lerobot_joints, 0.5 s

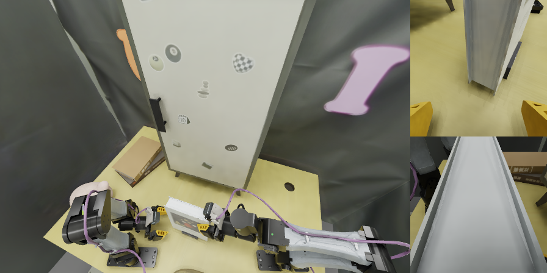R joints 77 55 34 -2 5 2, 90 16 225, 29 88 -37, 95 -32 -1, 35. L joints 17 90 14 -34 68 109, 131 191 41, 15 -92 -36, -98 -17 4, 79. Camera -111 -5 889, 68 2 -73, 2 -100 -1
{"right_j1.pos": 76.6, "right_j2.pos": 54.6, "right_j3.pos": 34.3, "right_j4.pos": -1.8, "right_j5.pos": 4.6, "right_j6.pos": 2.4, "right_grip.pos": 38, "left_j1.pos": 17.1, "left_j2.pos": 89.8, "left_j3.pos": 14.0, "left_j4.pos": -34.3, "left_j5.pos": 67.7, "left_j6.pos": 109.0, "left_grip.pos": 85}

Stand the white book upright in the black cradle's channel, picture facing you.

{"right_j1.pos": 76.7, "right_j2.pos": 55.6, "right_j3.pos": 34.9, "right_j4.pos": -2.0, "right_j5.pos": 4.5, "right_j6.pos": 2.4, "right_grip.pos": 0, "left_j1.pos": 17.1, "left_j2.pos": 89.8, "left_j3.pos": 14.0, "left_j4.pos": -34.2, "left_j5.pos": 67.7, "left_j6.pos": 109.0, "left_grip.pos": 86}
